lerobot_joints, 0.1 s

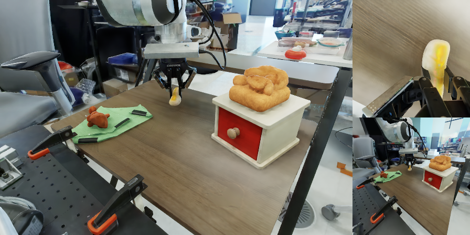R joints -5 46 13 -98 -18 143 -21, 663 86 39, 1 -1 -100, -63 78 -1, 24. Camera 233 -353 325, 60 62 -51, 69 -72 -5
{"j1.pos": -5.2, "j2.pos": 46.2, "j3.pos": 13.4, "j4.pos": -97.9, "j5.pos": -18.0, "j6.pos": 143.0, "j7.pos": -20.6, "grip.pos": 27}

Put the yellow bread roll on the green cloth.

{"j1.pos": -6.4, "j2.pos": 44.1, "j3.pos": 14.6, "j4.pos": -99.8, "j5.pos": -17.3, "j6.pos": 141.8, "j7.pos": -21.2, "grip.pos": 0}
